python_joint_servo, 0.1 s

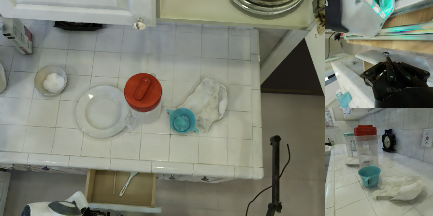R joints 29 -1 21 -172 -33 139 82, 148 85 145, -2 -56 -83, 2 83 -56, 0. Camera 229 -123 1378, 27 0 -96, 2 -100 0
arm.servo_j([0.501, -0.016, 0.366, -3.008, -0.573, 2.427, 1.429])
arm.gripper.move(0.000)

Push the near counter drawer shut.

arm.servo_j([0.501, -0.009, 0.366, -3.004, -0.573, 2.430, 1.445])
